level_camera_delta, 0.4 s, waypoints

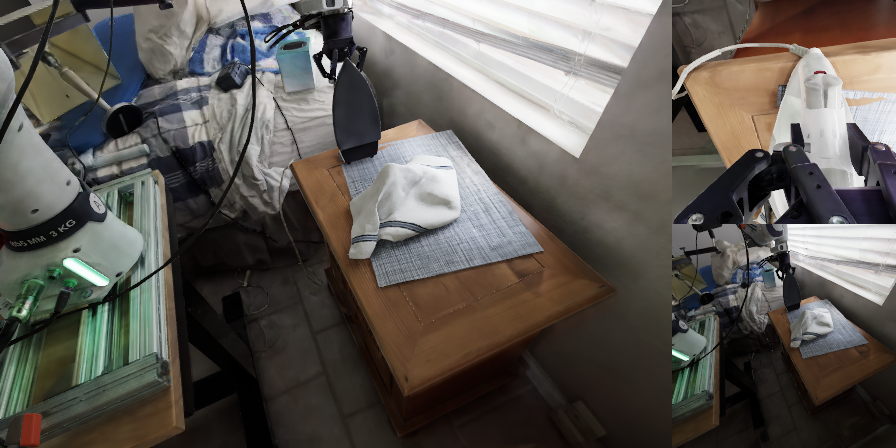R -31 410 825, 2 94 -34, 98 6 21, 36. Camera 531, -9 75 66, 99 12 0

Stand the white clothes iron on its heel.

R508500478492502496524
